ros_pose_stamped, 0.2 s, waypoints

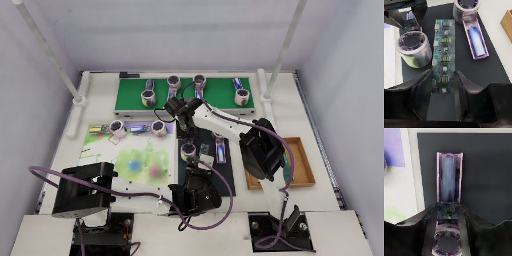R 329 21 54, 38 0 -92, 6 -100 2, 27. L 183 -29 91, 94 -19 -29, -20 -98 -1, 28. Camera -113 9 851, 52 0 -86, 2 -100 2
right_pose: {position: {x: 0.3289, y: 0.0214, z: 0.0544}, orientation: {x: 0.980, y: 0.030, z: 0.195, w: 0.005}}
right_gripper: {position: 0.0273}
left_pose: {position: {x: 0.1832, y: -0.0294, z: 0.0908}, orientation: {x: 0.798, y: -0.085, z: 0.594, w: 0.054}}
left_gripper: {position: 0.0277}

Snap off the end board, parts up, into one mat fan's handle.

right_pose: {position: {x: 0.3289, y: 0.0223, z: 0.0514}, orientation: {x: 0.981, y: 0.023, z: 0.192, w: 0.001}}
right_gripper: {position: 0.0000}
left_gripper: {position: 0.0000}
